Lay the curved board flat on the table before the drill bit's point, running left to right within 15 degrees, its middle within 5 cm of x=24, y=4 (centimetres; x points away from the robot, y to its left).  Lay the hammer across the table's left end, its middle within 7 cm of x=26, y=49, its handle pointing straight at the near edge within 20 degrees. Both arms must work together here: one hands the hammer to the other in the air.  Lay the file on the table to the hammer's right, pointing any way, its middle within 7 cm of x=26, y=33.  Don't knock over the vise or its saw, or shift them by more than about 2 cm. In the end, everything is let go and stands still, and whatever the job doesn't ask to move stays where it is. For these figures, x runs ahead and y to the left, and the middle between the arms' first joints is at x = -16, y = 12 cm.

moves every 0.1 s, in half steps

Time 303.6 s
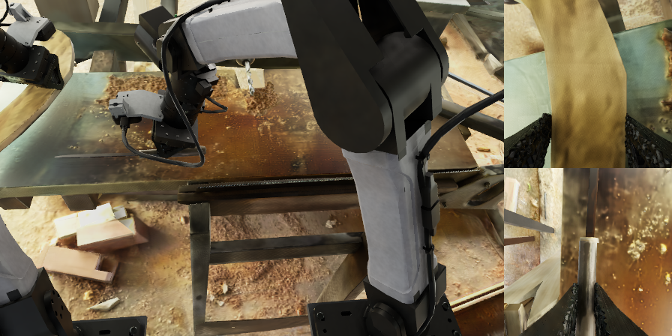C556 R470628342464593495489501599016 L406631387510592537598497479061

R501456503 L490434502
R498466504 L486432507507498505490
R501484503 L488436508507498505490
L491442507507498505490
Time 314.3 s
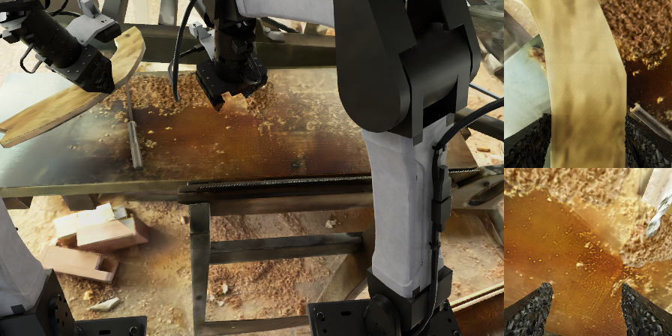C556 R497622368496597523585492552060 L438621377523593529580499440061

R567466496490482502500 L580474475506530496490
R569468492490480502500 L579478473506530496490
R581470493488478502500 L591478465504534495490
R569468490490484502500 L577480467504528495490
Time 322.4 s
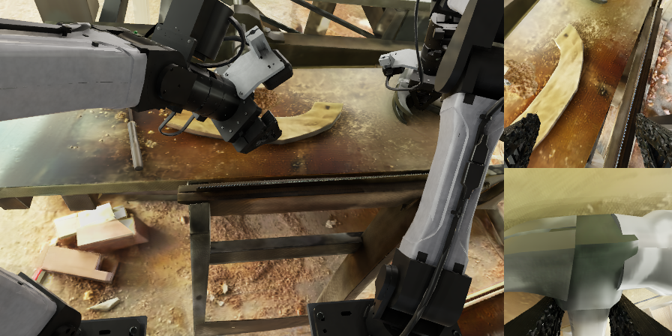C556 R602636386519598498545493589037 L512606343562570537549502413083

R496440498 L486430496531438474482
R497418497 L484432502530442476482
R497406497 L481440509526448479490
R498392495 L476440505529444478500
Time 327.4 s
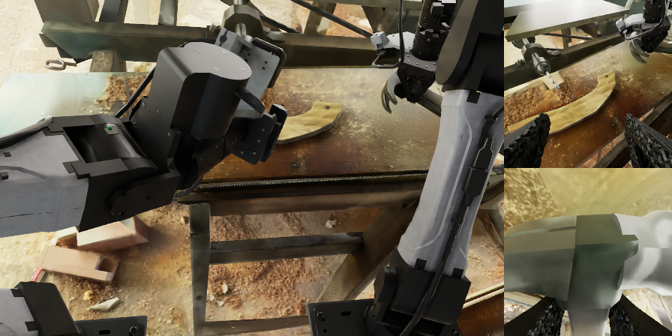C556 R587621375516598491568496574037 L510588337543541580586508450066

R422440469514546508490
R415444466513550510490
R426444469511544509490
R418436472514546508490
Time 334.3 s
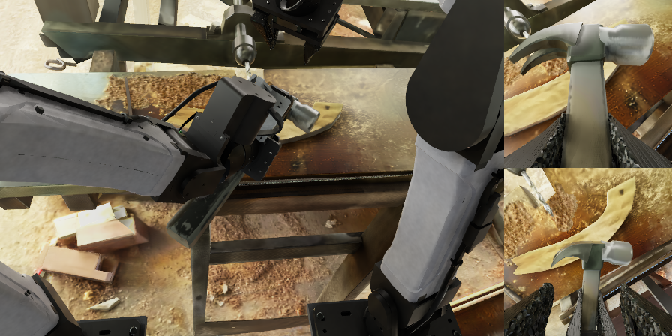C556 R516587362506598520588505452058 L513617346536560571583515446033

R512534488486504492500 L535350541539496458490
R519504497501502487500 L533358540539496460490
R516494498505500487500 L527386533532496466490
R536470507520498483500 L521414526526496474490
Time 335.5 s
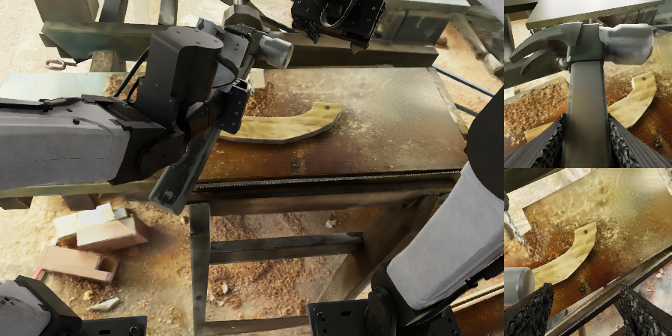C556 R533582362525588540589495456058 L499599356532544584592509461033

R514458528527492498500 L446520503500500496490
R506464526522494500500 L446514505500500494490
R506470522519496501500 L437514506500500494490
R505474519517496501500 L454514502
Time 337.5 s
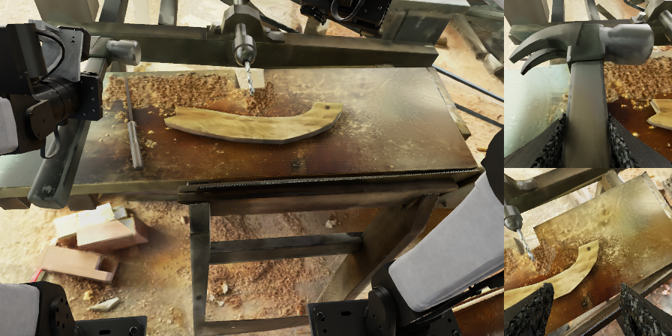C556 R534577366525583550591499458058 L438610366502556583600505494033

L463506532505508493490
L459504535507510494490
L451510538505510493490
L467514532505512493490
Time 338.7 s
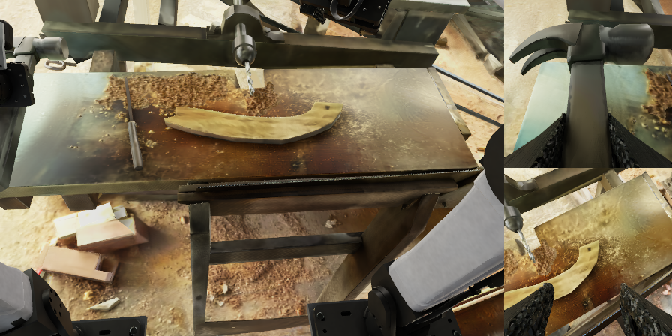C556 R534577366525583550590499457058 L404616374488561578599504512033

L488556523506512492490
L503570523509516493490
L508582527509518493490
L516588524511518494490
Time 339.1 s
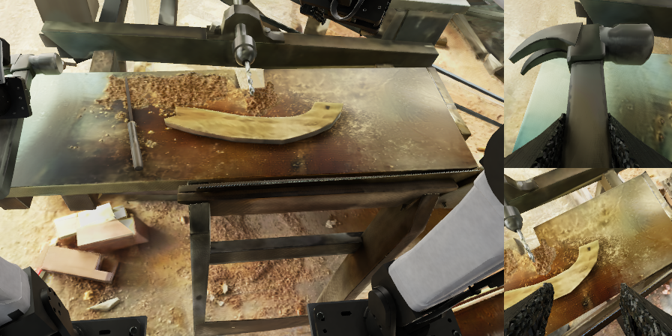C556 R534577366525583550590499457058 L400627374487564576599503515033

L524582521513518495490
L525560519517518496490
L526544515519518497490
L528530510517518496490
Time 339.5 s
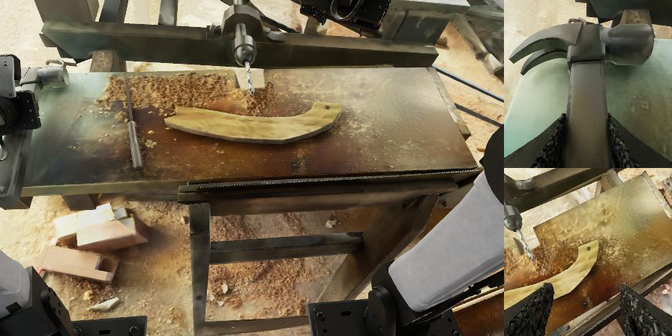C556 R534577366525583549590498457058 L399634376487563576599503514033

L533524505515518495490
L535524500511518494490
L536528496509518493490
L537532494508518492490
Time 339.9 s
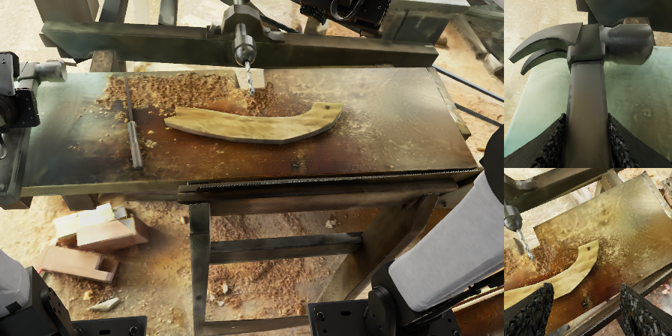C556 R534577366525583549590498457058 L398633377486561578599505514033

L538534492507518490490
L537530494506518492536
L530516500506516492536
L526520496503512493530
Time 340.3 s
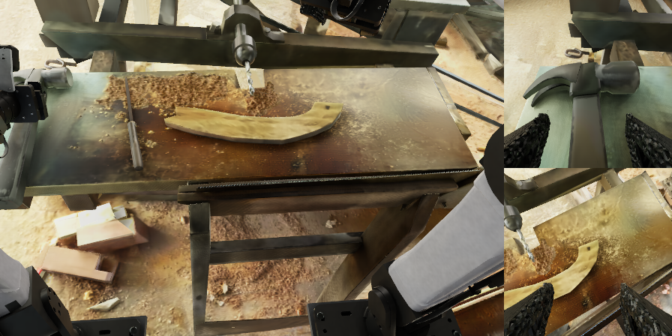C556 R534577366525583549590498457058 L399627382490548587599507508067

L527564468478506484500
L522586457468500482500
L519590456464498483500
L516578461468496484500
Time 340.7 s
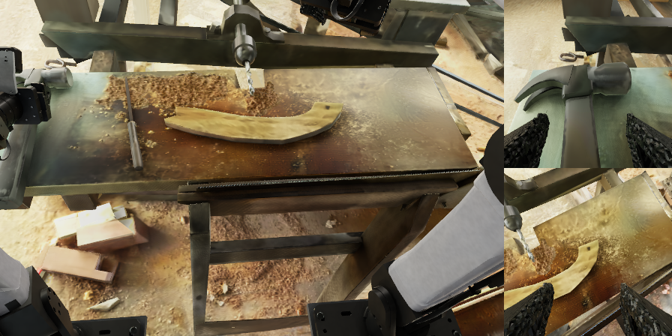C556 R534577366525583549590498457058 L401629381493547588600505505068

L513542460471496488500
L512512455474496489500
L510478450478496491500
L507438453483496493500
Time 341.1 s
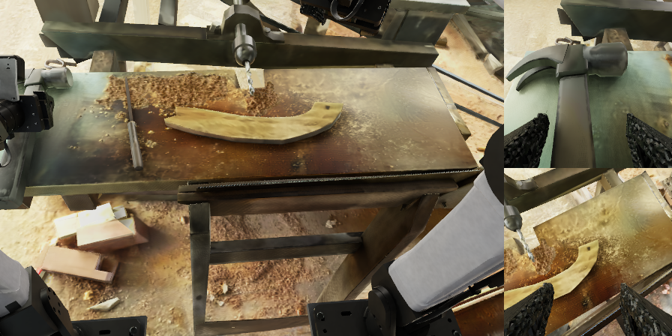C556 R534577366525583549590498457058 L402630377494553585600502506068

L504428460487496495500
L508440460485498494500
L513462458482500492500
L513470458481500490500
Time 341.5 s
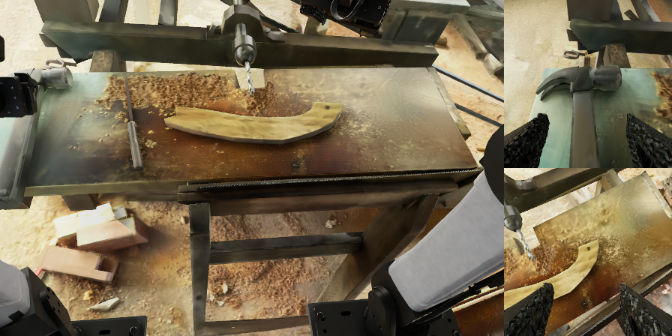C556 R534577366525583549590498457058 L401618374492552585600504507068

L514468462484500491500
L513472469486500492500
L513474475488502493500
L512476477488502493500
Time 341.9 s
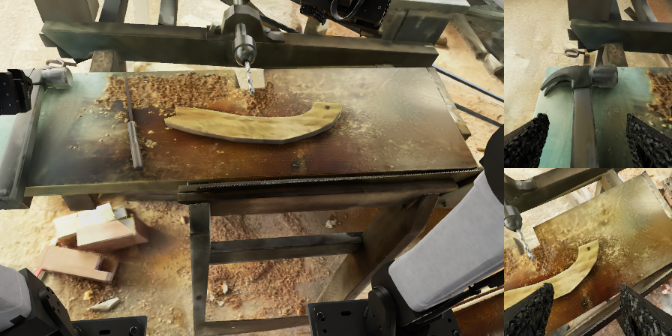C556 R534577366525583549590498457058 L402615371493554584600503507068

L511474479490500493500
L510468482492500494500
L509464484493500495500
L506464485493500495500
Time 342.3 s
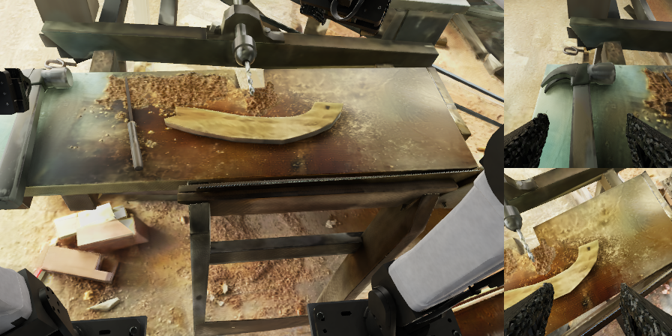C556 R534577366525583549590498457058 L403613369493556583600502507068

L505466487493500495500
L505468489493500495500
L507474490493502495500
L508476491493502495500
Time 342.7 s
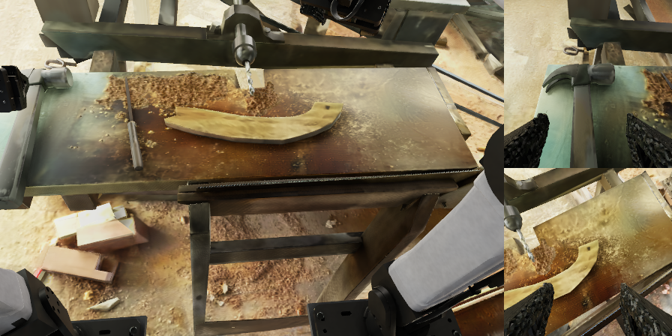C556 R534577366525583549590498457058 L402612369493556582600502507068

L506476492495500496500
L506476492
L506480492
L508498491493500495500
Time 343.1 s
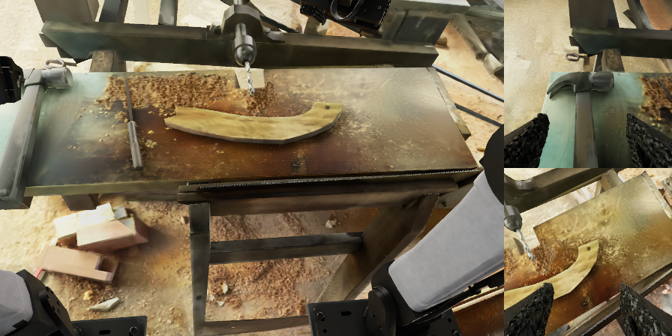C556 R534577366525583549590498457058 L402607369493554584600503507068

L509514489490500493500
L508522491490500493500
L505516493493500495500
L503508499
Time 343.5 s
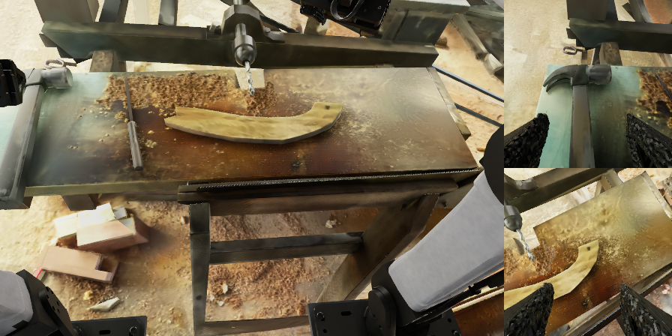C556 R534577366525583549590498457058 L403609367494558581600501507068

hold
hold
hold
hold
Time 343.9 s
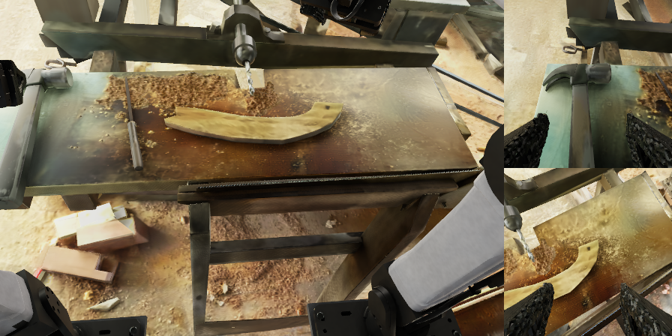C556 R534577366525583549590498457058 L403609367494558581600501507068

hold
hold
hold
hold
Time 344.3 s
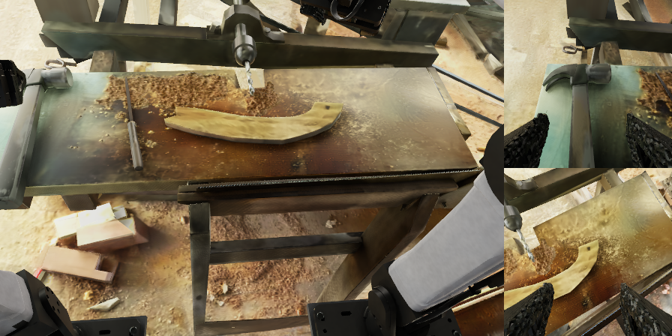C556 R534577366525583549590498457058 L403609367494558581600501507068

hold
hold
hold
hold
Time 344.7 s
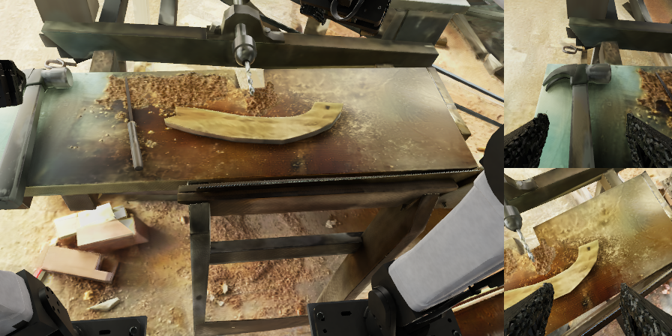C556 R534577366525583549590498457058 L403609367494558581600501507068

done
